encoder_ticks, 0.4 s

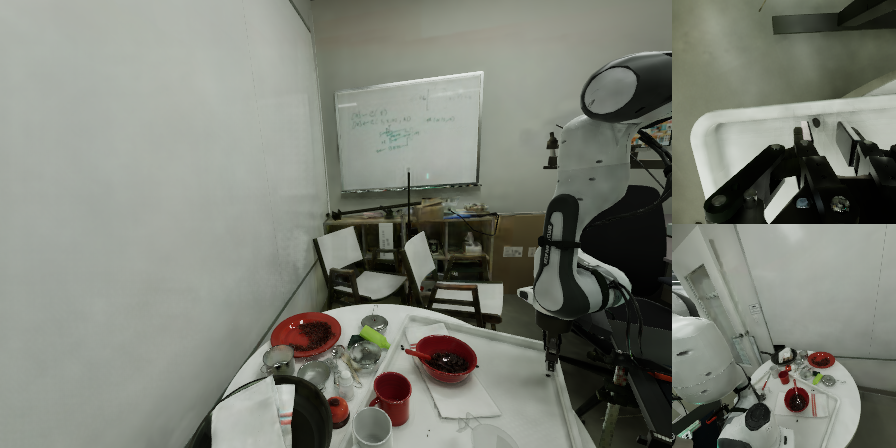R joints -36 44 -1 -143 7 185 -42, 296 -248 47, -4 1 -100, 4 100 1, 24. Camera 394 566 632, 56 -79 -24, -82 -56 -8
1635,2552,2033,415,2131,4147,1575,24

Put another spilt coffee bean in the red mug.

1601,2604,2056,439,2111,4200,1557,24
